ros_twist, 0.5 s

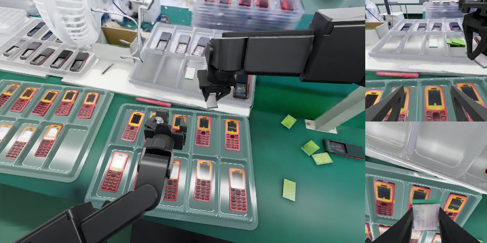R 550 -70 109, -3 1 -100, 8 -100 -1, 34. L 475 60 111, 96 -16 -25, -16 -99 -1, 66. Base. Camera 217 26 529, 50 0 -86, 0 -100 0

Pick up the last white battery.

right_twist: {linear: {x: 0.031, y: 0.167, z: 0.004}, angular: {x: -0.01, y: -0.02, z: 0.06}}
right_gripper: {position: 0.000}
left_twist: {linear: {x: 0.001, y: 0.000, z: -0.014}, angular: {x: 0.04, y: 0.05, z: 0.07}}
left_gripper: {position: 0.065}
cmd_vel: {linear: {x: 0.000, y: 0.000}, angular: {z: 0.005}}
